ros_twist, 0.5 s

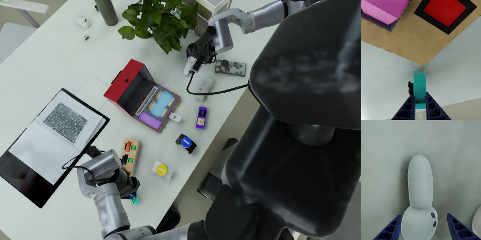R 412 -300 71, 34 6 -94, 92 17 34, 55. L 272 381 42, -37 20 -91, -49 -87 1, 14. Camera 154 190 918, 15 -22 -96, -83 -56 0

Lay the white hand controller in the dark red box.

right_twist: {linear: {x: 0.000, y: 0.000, z: 0.000}, angular: {x: 0.00, y: 0.00, z: 0.00}}
right_gripper: {position: 0.054}
left_twist: {linear: {x: 0.001, y: 0.000, z: 0.002}, angular: {x: 0.00, y: -0.01, z: 0.00}}
left_gripper: {position: 0.030}
